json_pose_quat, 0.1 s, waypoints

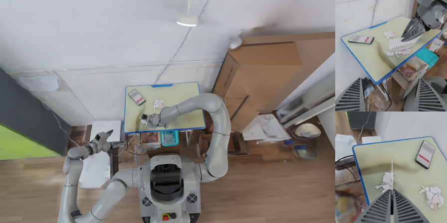R 454 121 99, 44 32 -84, 87 -37 31, 1. L 319 324 150, 55 -50 -67, -67 -74 0, 119. Camera -139 -15 1327, 47 -1 -88, -6 -100 -2
{"right": {"position": [0.454, 0.121, 0.099], "rotation": [0.001, -0.779, -0.562, -0.280], "gripper": 0.001}, "left": {"position": [0.319, 0.324, 0.150], "rotation": [0.146, 0.852, -0.328, 0.380], "gripper": 0.119}}

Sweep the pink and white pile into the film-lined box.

{"right": {"position": [0.431, 0.125, 0.095], "rotation": [0.014, -0.758, -0.593, -0.273], "gripper": 0.000}, "left": {"rotation": [0.146, 0.853, -0.325, 0.381]}}
